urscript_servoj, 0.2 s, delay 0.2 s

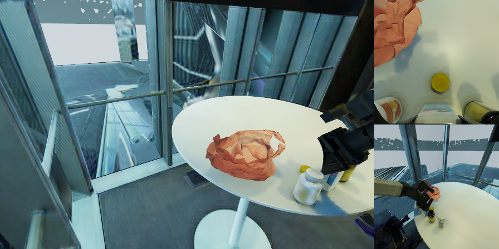R joints 4 99 68 -26 3 4, 396 22 70, 54 -1 -84, -1 -100 0, 56. Camera 251 599 440, 76 -42 -49, -48 -88 2
servoj([0.0699, 1.7304, 1.1810, -0.4512, 0.0494, 0.0633])
rq_move(62)

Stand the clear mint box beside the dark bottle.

servoj([0.0718, 1.7222, 1.1560, -0.4082, 0.0248, 0.0597])
rq_move(106)
